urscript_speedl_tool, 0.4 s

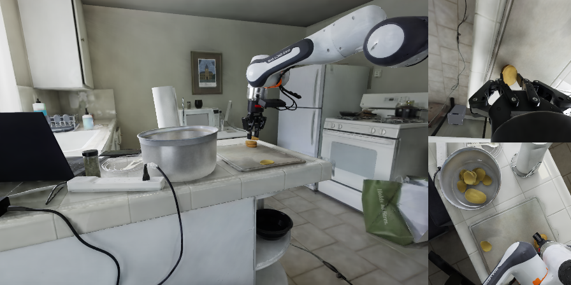R 173 187 990, -9 100 4, -80 -4 -60, 42. Camera 243, -1 21 98, 100 3 0

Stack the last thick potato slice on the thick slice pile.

speedl(in_tool([0.000, -0.001, 0.014, 0.00, 0.00, 0.00]), a=5)
rq_move(163)
